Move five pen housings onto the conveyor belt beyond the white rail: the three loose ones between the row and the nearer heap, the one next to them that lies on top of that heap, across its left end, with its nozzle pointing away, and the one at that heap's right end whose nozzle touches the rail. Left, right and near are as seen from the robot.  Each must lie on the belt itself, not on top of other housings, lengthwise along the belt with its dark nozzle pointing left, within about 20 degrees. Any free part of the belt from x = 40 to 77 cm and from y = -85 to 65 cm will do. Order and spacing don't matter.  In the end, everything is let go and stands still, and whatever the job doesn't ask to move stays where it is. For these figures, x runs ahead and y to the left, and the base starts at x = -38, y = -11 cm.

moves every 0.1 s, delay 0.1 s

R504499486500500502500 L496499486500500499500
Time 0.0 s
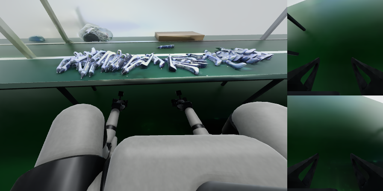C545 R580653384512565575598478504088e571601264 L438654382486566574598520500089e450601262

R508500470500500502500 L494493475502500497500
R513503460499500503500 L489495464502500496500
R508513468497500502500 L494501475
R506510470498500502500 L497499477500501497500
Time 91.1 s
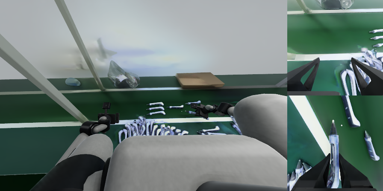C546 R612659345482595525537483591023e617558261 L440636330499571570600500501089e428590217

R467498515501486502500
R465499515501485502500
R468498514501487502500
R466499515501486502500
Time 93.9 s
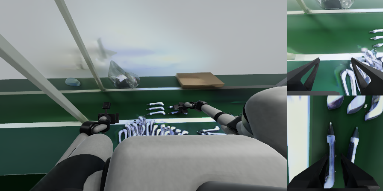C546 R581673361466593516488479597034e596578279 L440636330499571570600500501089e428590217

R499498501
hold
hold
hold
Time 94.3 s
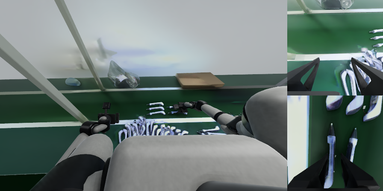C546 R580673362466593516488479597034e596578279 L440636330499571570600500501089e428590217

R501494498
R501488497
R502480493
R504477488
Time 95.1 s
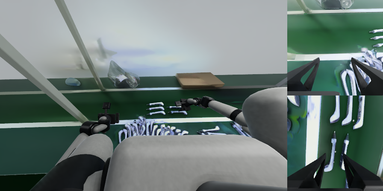C546 R579652356465592517487477596054e610565270 L440636330499571570600500501089e428590217

R506479477499501499511
R507495490
R503503497
R500502497
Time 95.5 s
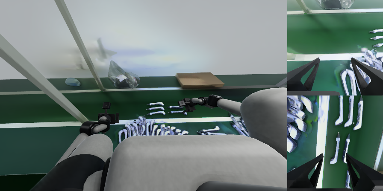C546 R580646351466593517486477596063e615556266 L440636330499571570600500501089e428590217

R500502497
R500502498
R499502498
R500501498
R501501498
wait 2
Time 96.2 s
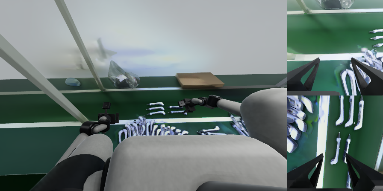C546 R580647350466593517487478597063e615556266 L440636330499571570600500501089e428590217

hold
hold
hold
hold
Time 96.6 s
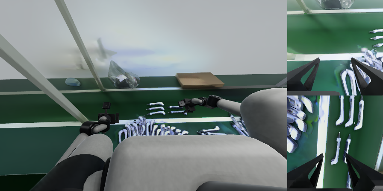C546 R580647350466592517487478597063e615556266 L440636330499571570600500501089e428590217

hold
hold
hold
hold
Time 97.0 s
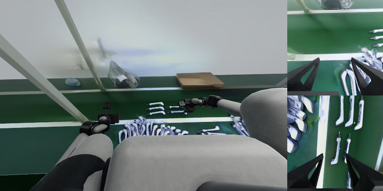C546 R580647350466593517487478597063e615556266 L440636330499571570600500501089e428590217

hold
hold
hold
hold
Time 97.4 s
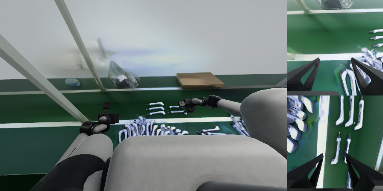C546 R580647350466593517487478597063e615556266 L440636330499571570600500501089e428590217

done
